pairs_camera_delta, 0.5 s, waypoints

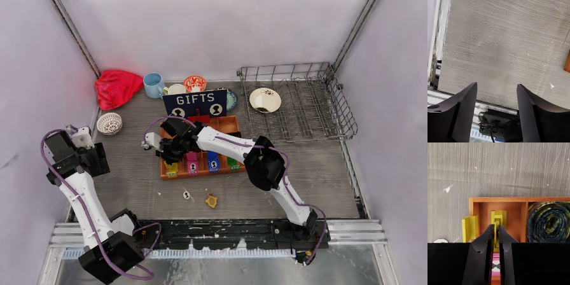R -180 71 978, -65 44 62, -10 -86 50, 4. L -398 89 859, -15 -7 99, 96 -25 13, 48. Camera 978, -2 -50 -87

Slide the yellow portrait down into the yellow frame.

R: rotation rx=-0.1 ry=-0.1 rz=+0.1 grip=+13 | L: position x=+0 y=+0 z=+0 rotation rx=+0.0 ry=+0.1 rz=+0.0 grip=+1
